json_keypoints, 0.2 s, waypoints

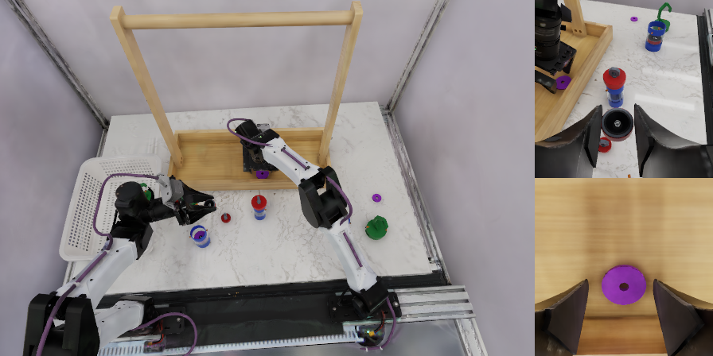R 475 -36 28, 42 -2 -91, -4 -100 1, 67. L 266 109 209, 25 -96 -7, -97 -26 1, 31. Camera -105 -36 965, 50 -2 -87, -6 -100 -1
{"right": {"points": [423.6, -33.6, 136.6, 476.2, 6.9, 27.7, 472.8, -79.7, 28.3]}, "left": {"points": [235.1, 224.5, 217.3, 240.9, 102.2, 209.3, 290.6, 115.3, 209.0]}}

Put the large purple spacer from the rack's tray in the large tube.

{"right": {"points": [420.2, -33.6, 129.3, 471.6, 7.3, 19.7, 468.8, -80.8, 20.9]}, "left": {"points": [235.2, 224.5, 217.2, 256.1, 106.2, 209.2, 275.4, 111.3, 209.1]}}
